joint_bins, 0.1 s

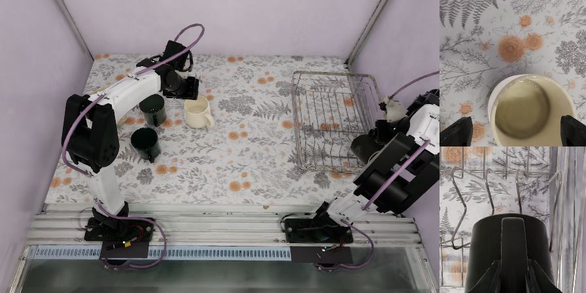R joints -43 86 70 -58 -14 -41, 258 -493 144, 36 0 -93, -2 -100 0, 14. L joints -24 107 88 -39 -1 -16, 435 114 143, 49 -20 -85, -18 -98 13, 62. Camera -186 7 846, 50 -1 -87, 1 -100 1

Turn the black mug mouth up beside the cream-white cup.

132 133 134 122 134 132 0 128 119 114 141 135 117 171
